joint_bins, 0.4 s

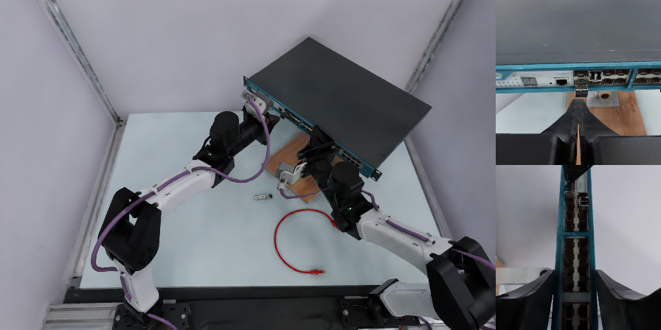R joints 29 77 39 40 7 -90, 398 -146 292, 92 38 4, -4 -3 100, 42. L joints -35 107 80 27 13 3, 460 -48 300, 68 -73 2, -73 -68 -5, 0. Camera -124 20 925, 56 2 -83, -2 -100 -3

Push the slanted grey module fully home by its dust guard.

128 128 128 128 128 128 103 127 130 131 128 127 128 0
